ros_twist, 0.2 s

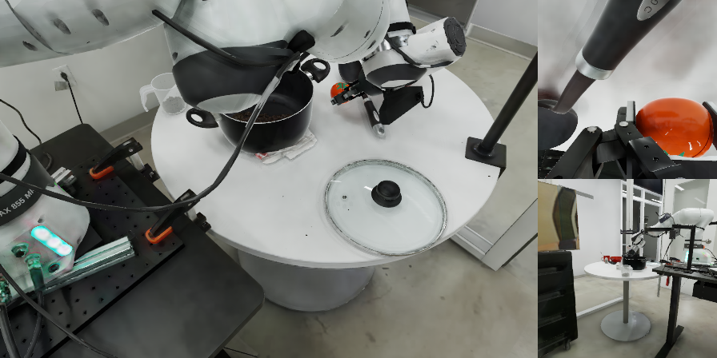R 721 -70 40, 9 67 -74, -99 11 -2, 57. Camera 59 -467 582, 45 47 -76, 69 -72 -4

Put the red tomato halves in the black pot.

twist: {linear: {x: -0.025, y: -0.071, z: 0.161}, angular: {x: -0.18, y: -0.03, z: 0.13}}
gripper: {position: 0.017}
